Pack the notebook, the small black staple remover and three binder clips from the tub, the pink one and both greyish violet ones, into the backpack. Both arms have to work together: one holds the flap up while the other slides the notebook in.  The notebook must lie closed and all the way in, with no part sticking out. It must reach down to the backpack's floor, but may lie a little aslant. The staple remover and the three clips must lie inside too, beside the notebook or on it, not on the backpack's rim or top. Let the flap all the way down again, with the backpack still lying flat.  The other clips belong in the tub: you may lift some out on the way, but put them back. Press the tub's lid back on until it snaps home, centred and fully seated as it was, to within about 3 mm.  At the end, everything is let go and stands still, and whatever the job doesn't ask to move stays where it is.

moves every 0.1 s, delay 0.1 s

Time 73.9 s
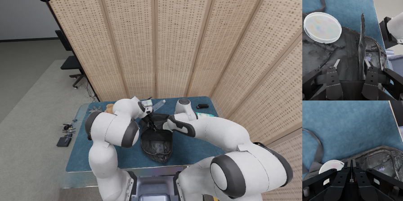C550 R550734363499600492455493411001e571607268 L503743368553575461494458409044e459615305

R510505522500506499499
R505503519500507500499
R506505524501510500499
R511509536501511499499
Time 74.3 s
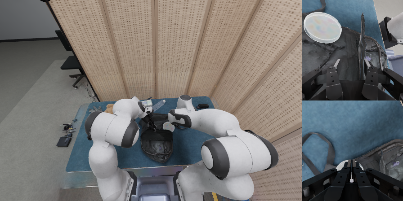C550 R553736373499600494444494417001e567607280 L503743368553575461494458409044e459615305

R507507523500507499499
R505504520500507500499
R507503525501510501499
R511508535500511500499
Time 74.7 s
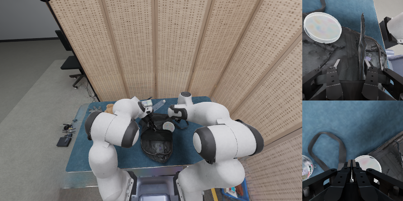C550 R556738384498600495433495426001e563608291 L503743368553575461494458409044e459615305

R506508523499506499499
R505505521500506499499
R507503525501510500499
R511507535501512500499
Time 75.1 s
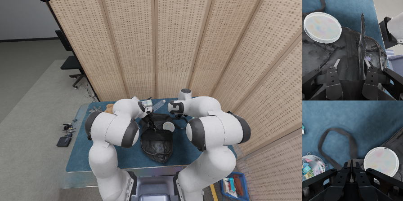C550 R560742397499600496423496437001e559611302 L503743368553575461494458409044e459615305

R507507522500507500499
R505505521500506500499
R507504525501510500499
R511508536500511499499
